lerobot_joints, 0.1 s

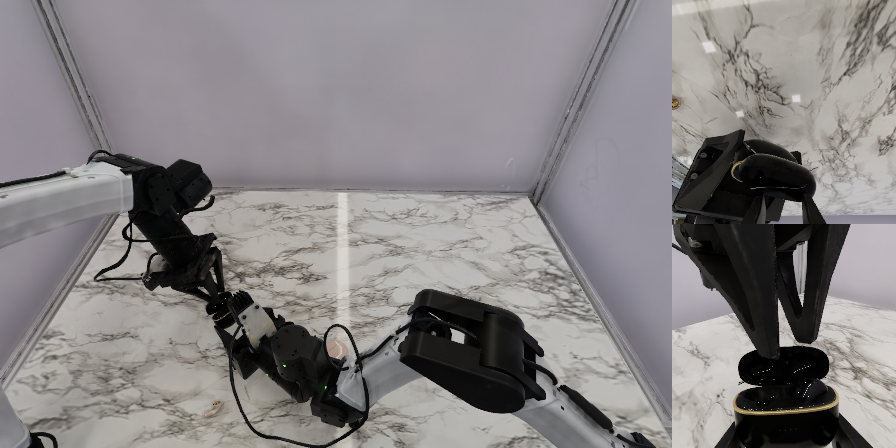R joints 71 143 80 59 22 1, 265 169 74, 65 75 -6, 76 -65 3, 52. L joints -25 102 82 -65 22 -109, 286 194 128, -7 -37 -92, 99 -13 -3, 24. Camera -158 -6 673, 75 -1 -66, 0 -100 2
{"right_j1.pos": 71.3, "right_j2.pos": 143.1, "right_j3.pos": 79.6, "right_j4.pos": 59.2, "right_j5.pos": 21.7, "right_j6.pos": 0.7, "right_grip.pos": 56, "left_j1.pos": -25.2, "left_j2.pos": 101.9, "left_j3.pos": 81.9, "left_j4.pos": -64.9, "left_j5.pos": 22.3, "left_j6.pos": -109.2, "left_grip.pos": 25}

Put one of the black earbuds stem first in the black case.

{"right_j1.pos": 71.2, "right_j2.pos": 143.2, "right_j3.pos": 79.5, "right_j4.pos": 58.5, "right_j5.pos": 20.2, "right_j6.pos": 0.3, "right_grip.pos": 44, "left_j1.pos": -25.0, "left_j2.pos": 101.4, "left_j3.pos": 84.1, "left_j4.pos": -66.9, "left_j5.pos": 25.8, "left_j6.pos": -107.7, "left_grip.pos": 26}
